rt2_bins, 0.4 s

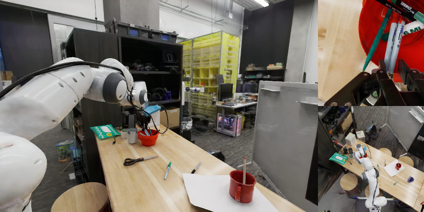R 780 247 92, 19 4 -98, -97 16 -18, 26. Camera -38 -409 460, 82 54 -19, 55 -84 0

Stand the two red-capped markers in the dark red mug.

0 128 128 128 128 128 128 179
